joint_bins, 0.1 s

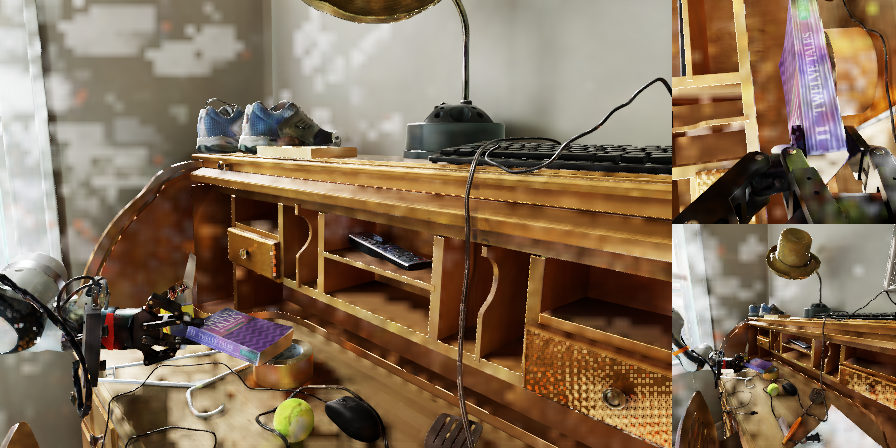R joints 37 51 -20 -104 -105 121 75, 722 39 95, 75 -65 -12, -4 14 -99, 30. Camera 236 -655 453, 78 59 -18, 61 -80 1

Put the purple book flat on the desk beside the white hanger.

132 127 130 126 130 123 129 0
